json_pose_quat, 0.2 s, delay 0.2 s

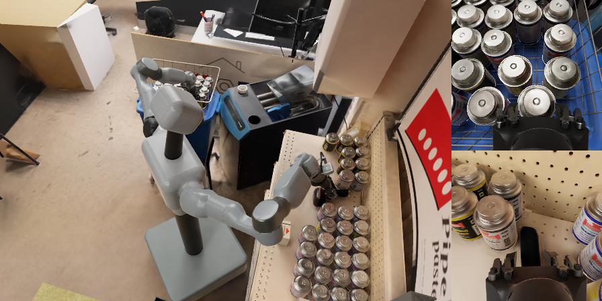R 607 -416 26, 57 -28 -77, -42 -91 1, 52. L 377 696 -219, 16 29 -94, 78 -62 -5, 65. Camera -179 -770 1267, 29 53 -80, 87 -49 0
{"right": {"position": [0.607, -0.416, 0.026], "rotation": [0.078, 0.920, -0.201, 0.327], "gripper": 0.052}, "left": {"position": [0.377, 0.696, -0.219], "rotation": [0.097, -0.889, -0.426, -0.138], "gripper": 0.065}}

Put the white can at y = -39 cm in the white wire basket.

{"right": {"position": [0.609, -0.417, 0.020], "rotation": [0.075, 0.921, -0.204, 0.324]}, "left": {"position": [0.379, 0.693, -0.222], "rotation": [0.092, -0.889, -0.427, -0.140], "gripper": 0.023}}
